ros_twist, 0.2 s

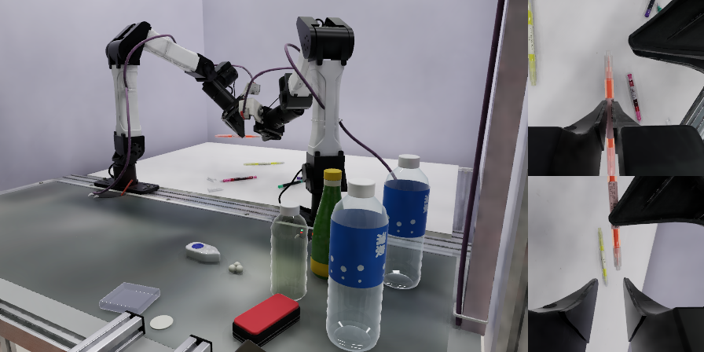R 325 22 138, 27 86 -44, 50 27 82, 32. L 319 97 138, 25 -67 -70, -73 -60 32, 9. Camera -770 -561 325, 85 45 -26, 47 -88 0

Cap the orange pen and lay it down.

right_twist: {linear: {x: -0.005, y: -0.083, z: -0.021}, angular: {x: -0.09, y: 0.99, z: -0.81}}
right_gripper: {position: 0.032}
left_twist: {linear: {x: 0.018, y: 0.084, z: -0.046}, angular: {x: 0.64, y: 0.10, z: 1.11}}
left_gripper: {position: 0.000}
